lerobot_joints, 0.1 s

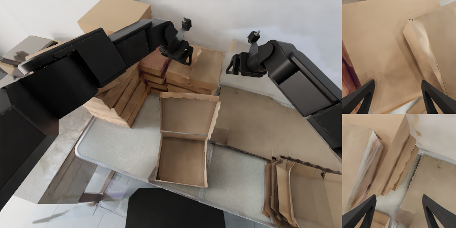R joints -37 32 37 -84 -57 -22 65, 656 -227 264, 44 27 -86, 10 -96 -25, 68. L joints 62 -8 -68 48 68 -8 -57, 717 -21 270, 23 -45 -86, -68 -71 19, 70. Torso joints 20. Base. Camera 218 25 692, 50 0 -86, 0 -100 0
{"right_j1.pos": -36.6, "right_j2.pos": 32.2, "right_j3.pos": 37.0, "right_j4.pos": -83.7, "right_j5.pos": -57.3, "right_j6.pos": -22.1, "right_j7.pos": 65.4, "right_grip.pos": 68, "left_j1.pos": 62.2, "left_j2.pos": -7.7, "left_j3.pos": -67.7, "left_j4.pos": 47.8, "left_j5.pos": 68.1, "left_j6.pos": -8.3, "left_j7.pos": -57.1, "left_grip.pos": 70, "t1.pos": 20.0, "forward.pos": 0.0, "left.pos": 0.0, "turn_left.pos": 0.0}

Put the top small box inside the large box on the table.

{"right_j1.pos": -36.6, "right_j2.pos": 31.4, "right_j3.pos": 37.4, "right_j4.pos": -83.6, "right_j5.pos": -57.0, "right_j6.pos": -22.8, "right_j7.pos": 65.4, "right_grip.pos": 70, "left_j1.pos": 62.1, "left_j2.pos": -7.2, "left_j3.pos": -67.8, "left_j4.pos": 47.8, "left_j5.pos": 68.0, "left_j6.pos": -7.5, "left_j7.pos": -57.1, "left_grip.pos": 70, "t1.pos": 20.0, "forward.pos": 0.0, "left.pos": 0.0, "turn_left.pos": 0.0}
